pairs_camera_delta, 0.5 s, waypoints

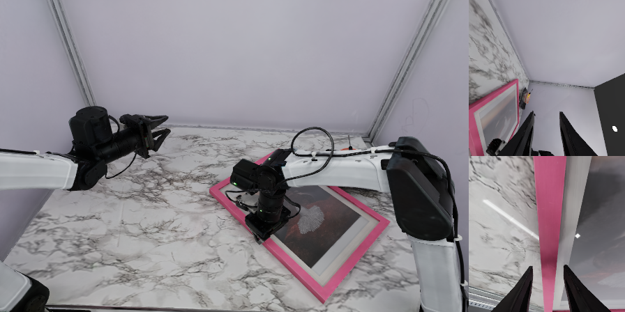R 81 211 695, -2 77 64, 76 -41 51, 44. L -184 -82 687, 64 -43 64, 0 -83 -56, 37. Camera 640, 4 -76 -65

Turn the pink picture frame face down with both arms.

R: position x=+0 y=+2 z=+2 rotation rx=+0.1 ry=-0.1 rz=+0.2 | L: position x=+0 y=+0 z=+0 grip=+1
